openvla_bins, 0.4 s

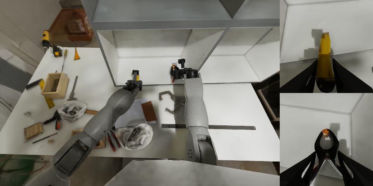R 292 -159 903, -13 -25 96, 98 -18 9, 62. L -29 -70 867, 8 -22 97, 99 10 -6, 40. Base. Head 0 62. Camera 797, 0 -47 -88

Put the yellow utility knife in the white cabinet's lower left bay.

129 102 147 123 132 135 62 132 89 155 127 125 125 0 128 128 128 128 128
